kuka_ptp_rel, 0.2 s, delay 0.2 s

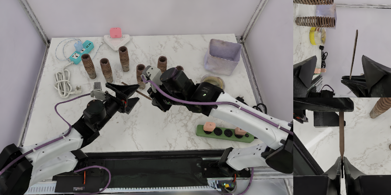R joints 55 76 73 -39 0 0, 199 -2 231, 41 63 -66, 84 -55 0, 6. L joints -40 54 16 33 -7 -89, 249 74 208, 83 -55 -8, 6 -6 100, 85. Camera -184 15 936, 49 1 -87, 2 -100 -1

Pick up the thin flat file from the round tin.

R: PTP_REL {A1 0.10, A2 0.14, A3 0.09, A4 0.04, A5 0.08, A6 0.06}
R: GRIP(0.0)
L: PTP_REL {A1 -0.04, A2 0.13, A3 0.33, A4 -0.07, A5 -0.04, A6 0.06}
